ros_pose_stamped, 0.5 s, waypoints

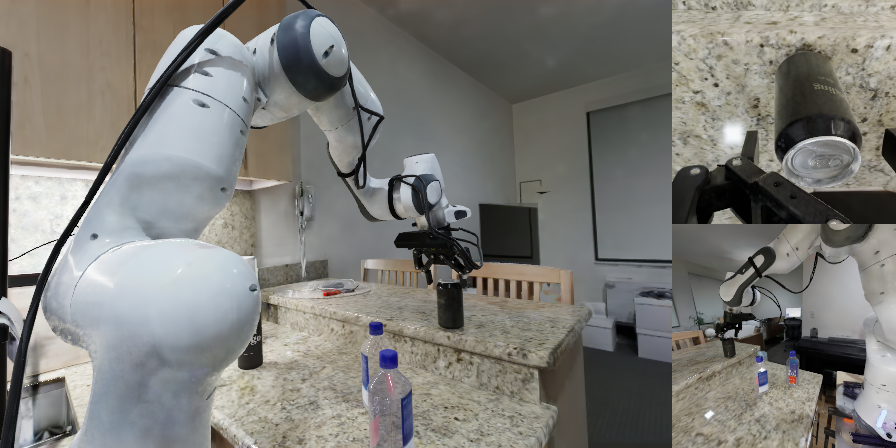R 715 46 228, 32 -1 -95, 0 100 -1, 88. Camera -91 -343 384, 72 70 2, 70 -72 -4
pose: {position: {x: 0.7154, y: 0.0460, z: 0.2284}, orientation: {x: 0.000, y: 0.986, z: -0.003, w: 0.164}}
gripper: {position: 0.0876}

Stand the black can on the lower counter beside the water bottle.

pose: {position: {x: 0.7314, y: 0.0471, z: 0.2037}, orientation: {x: 0.000, y: 0.985, z: 0.002, w: 0.174}}
